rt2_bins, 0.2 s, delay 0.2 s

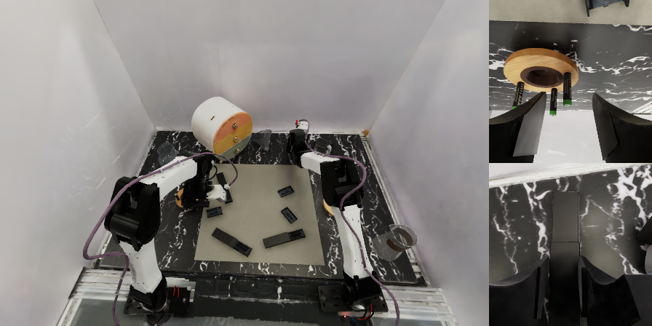R 647 -230 22, 86 -20 -47, -22 -97 0, 34. L 332 247 69, -1 18 -98, -100 0 1, 54. Camera -81 8 817, 62 2 -78, -1 -100 -3

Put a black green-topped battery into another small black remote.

0 128 127 128 128 128 128 110 130 128 129 128 127 128 100
